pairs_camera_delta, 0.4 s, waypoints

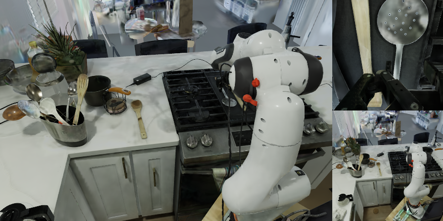R 332 -117 1190, -3 60 80, -99 10 -11, 53. Camera 756, 0 -76 -65

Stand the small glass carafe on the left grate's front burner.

position x=-127 y=+62 z=-115 rotation rx=-0.5 ry=-12.0 rz=-10.4 grip=+10
